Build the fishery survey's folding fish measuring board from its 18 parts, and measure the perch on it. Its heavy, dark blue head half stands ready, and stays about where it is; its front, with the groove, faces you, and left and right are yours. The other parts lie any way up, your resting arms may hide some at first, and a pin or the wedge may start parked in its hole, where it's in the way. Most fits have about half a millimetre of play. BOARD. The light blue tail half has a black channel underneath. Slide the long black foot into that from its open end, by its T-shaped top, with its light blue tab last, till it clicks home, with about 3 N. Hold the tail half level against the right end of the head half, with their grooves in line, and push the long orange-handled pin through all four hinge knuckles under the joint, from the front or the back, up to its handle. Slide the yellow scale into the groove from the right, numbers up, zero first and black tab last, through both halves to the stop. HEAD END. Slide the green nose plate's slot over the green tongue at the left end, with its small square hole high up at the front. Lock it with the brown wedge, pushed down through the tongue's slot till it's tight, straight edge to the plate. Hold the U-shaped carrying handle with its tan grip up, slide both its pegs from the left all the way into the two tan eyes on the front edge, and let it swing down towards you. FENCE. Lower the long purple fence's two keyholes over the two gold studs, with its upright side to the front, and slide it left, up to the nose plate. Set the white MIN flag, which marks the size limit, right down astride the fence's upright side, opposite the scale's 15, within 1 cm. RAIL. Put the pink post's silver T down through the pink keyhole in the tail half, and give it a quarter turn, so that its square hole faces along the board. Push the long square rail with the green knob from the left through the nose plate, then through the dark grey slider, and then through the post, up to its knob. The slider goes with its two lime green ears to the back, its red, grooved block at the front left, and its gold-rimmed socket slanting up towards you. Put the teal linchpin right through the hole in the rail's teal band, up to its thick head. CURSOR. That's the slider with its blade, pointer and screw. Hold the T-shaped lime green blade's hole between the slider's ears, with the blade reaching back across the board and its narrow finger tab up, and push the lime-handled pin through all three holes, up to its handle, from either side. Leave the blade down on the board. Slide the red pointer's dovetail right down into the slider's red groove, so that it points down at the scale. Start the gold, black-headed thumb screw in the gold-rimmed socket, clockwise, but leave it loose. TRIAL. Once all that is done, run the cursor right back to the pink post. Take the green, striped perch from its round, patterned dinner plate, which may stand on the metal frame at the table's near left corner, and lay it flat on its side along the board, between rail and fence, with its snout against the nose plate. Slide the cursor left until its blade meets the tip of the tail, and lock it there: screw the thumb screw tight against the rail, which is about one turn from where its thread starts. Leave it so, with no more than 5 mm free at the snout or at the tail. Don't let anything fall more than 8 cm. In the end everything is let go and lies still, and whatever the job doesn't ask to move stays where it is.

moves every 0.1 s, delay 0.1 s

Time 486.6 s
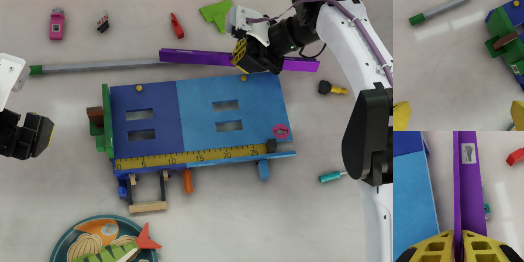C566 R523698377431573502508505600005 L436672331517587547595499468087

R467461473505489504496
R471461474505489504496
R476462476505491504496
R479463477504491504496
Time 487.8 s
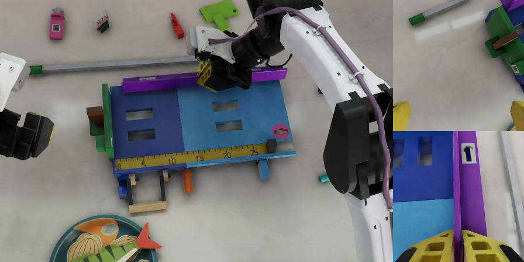C566 R508696365432573490492505600005 L436672331517587547595499468087

R493485495505497504496
R494485495505497504496
R495484496504498503496
R496483495504498502496
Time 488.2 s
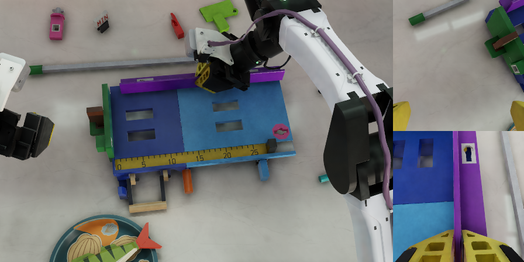C566 R507697364430571490491504599005 L436672331517587547595499468087

R496483495504498502496
R496483495504498502496
R497483495504498502496
R497483496503498501496
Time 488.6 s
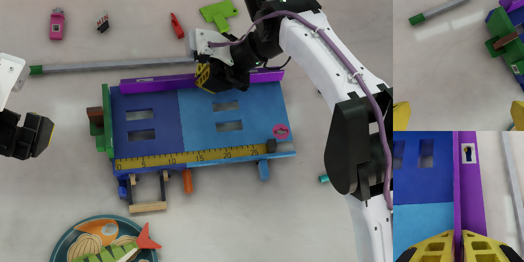C566 R507697364430571491490504599005 L436672331517587547595499468087

R497483498504498502496
R498485500503499502496
R499487501
R500493501
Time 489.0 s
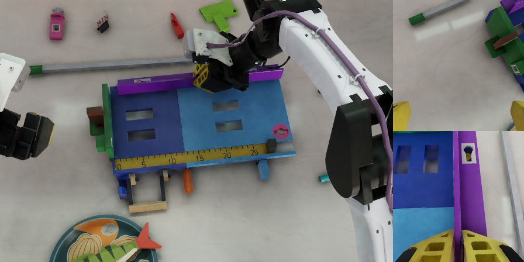C566 R506694363430571491489501599005 L436672331517587547595499468087

R500498500
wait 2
R500503500
R500506500
R499509500
R499511500500501501496
R499514500
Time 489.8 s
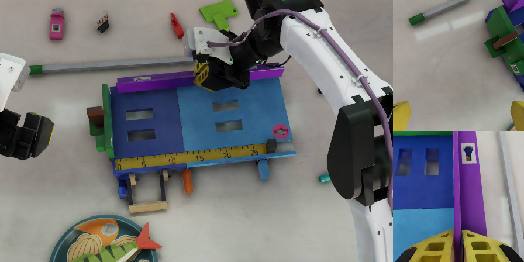C566 R506693363430571491489501599005 L436672331517587547595499468087

R499513501
R498506504
R498503505502501502496
R498502504
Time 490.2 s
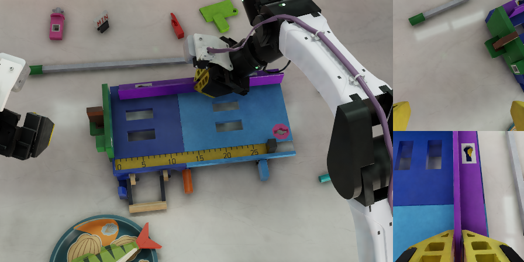C566 R506696362431571490489502599005 L436672331517587547595499468087

R498502503
R498502503
R498502503
R498502503
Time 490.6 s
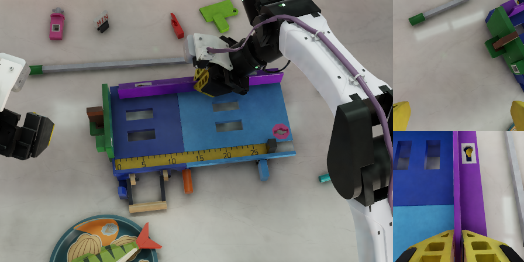C566 R506697362430571491489501599005 L436672331517587547595499468087

R499501502
hold
hold
hold
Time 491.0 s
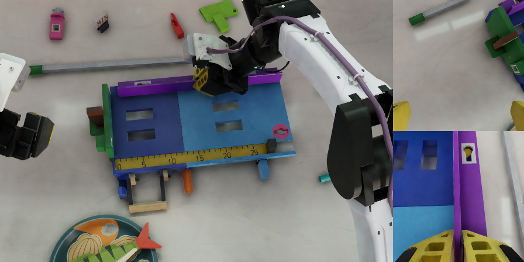C566 R506697363430571492489500599005 L436672331517587547595499468087

hold
hold
R500502500
R500504500501500500496
R500506500
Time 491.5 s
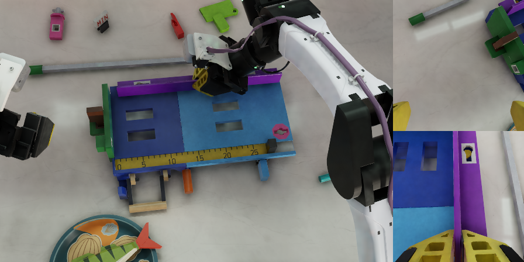C566 R506697363429570492489501599005 L436672331517587547595499468087

R500506500
R500505501
R501507500
R501507500
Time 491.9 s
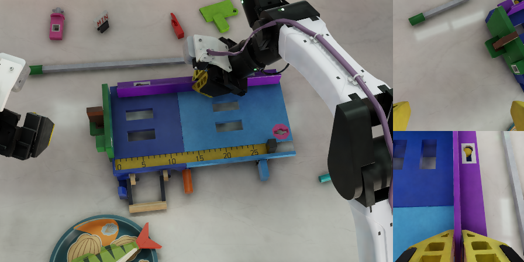C566 R506698363429570493489500599005 L436672331517587547595499468087

R501507500
R501507500
R501507500
R501507500
R501506500
R501506500
R501506500
R501506500
R501506500
R501505500
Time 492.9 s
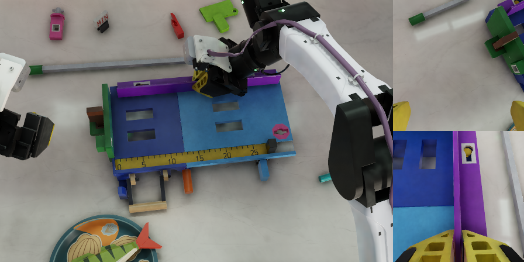C566 R506698363428569493489499599005 L436672331517587547595499468087

R501505500
R501505500
R501505500
R501505500
R501505500
R501504500
R501505500
R501504500
R501504500
R501504500
R502503500
R502502500
R504502500
R504502501
R504502501
R504503501
R504504501
R503504501
R502505501
R502505501
R503505501
R503505501
R503505501
R502505500
R502505500
R502505500
R502504500
R501503499
